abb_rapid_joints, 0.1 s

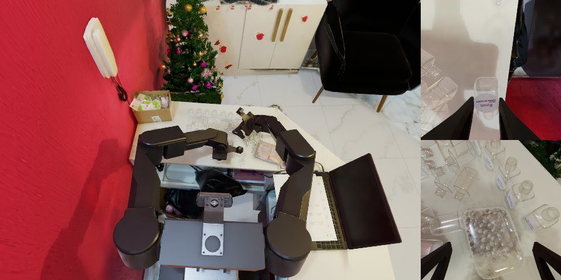R joints -68 20 95 -35 -69 37 19, 632 -122 58, 36 55 -76, 84 -55 0, 93. L joints 71 -8 -100 66 66 -28 -68, 453 -25 54, 1 -1 -100, -100 4 -1, 28. Camera -93 6 1211, 48 1 -88, 4 -100 1
T_ROB_R: MoveAbsJ [-67.9,20.0,94.7,-34.7,-68.7,36.7,18.7], vmax, fine, tool0;
T_ROB_R: g_MoveTo 92.9;
T_ROB_L: MoveAbsJ [70.6,-7.7,-100.3,66.4,65.7,-27.7,-67.6], vmax, fine, tool0;
T_ROB_L: g_MoveTo 28.1;

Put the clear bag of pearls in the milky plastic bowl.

T_ROB_R: MoveAbsJ [-67.9,19.8,94.7,-34.7,-68.7,36.6,18.9], vmax, fine, tool0;
T_ROB_R: g_MoveTo 94.0;
T_ROB_L: g_MoveTo 23.8;
